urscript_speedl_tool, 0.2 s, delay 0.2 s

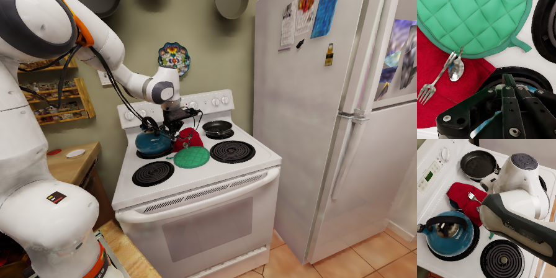R -216 349 797, -16 97 17, -79 -2 -62, 0. Camera 462, -4 43 90, 100 9 0

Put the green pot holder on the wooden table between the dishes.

speedl(in_tool([-0.003, -0.010, 0.016, 0.01, 0.00, -0.10]), a=5)
rq_move(255)
